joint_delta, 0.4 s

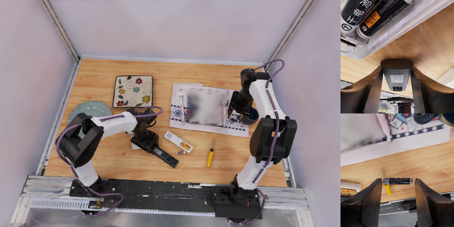R joints -2 107 92 -72 0 19, 326 -307 125, 4 -2 -100, -34 -94 0, 43. L joints -38 103 57 -43 11 -96, 193 65 14, -11 -16 -98, 85 -53 -1, 39. Camera -106 -17 937, 47 1 -88, 4 -100 1

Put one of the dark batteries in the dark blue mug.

R423566603483500431489 L500498500494500497485
